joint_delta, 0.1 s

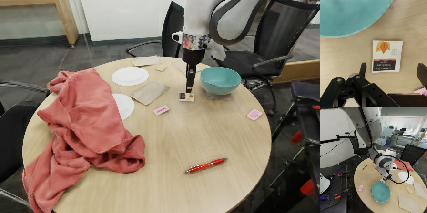R joints -27 37 16 -117 -24 154 -8, 578 -94 63, 1 -2 -100, -25 97 -2, 77. Camera 453 497 459, 30 -70 -65, -92 -39 -1

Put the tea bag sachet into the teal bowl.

R488521511519508492476499
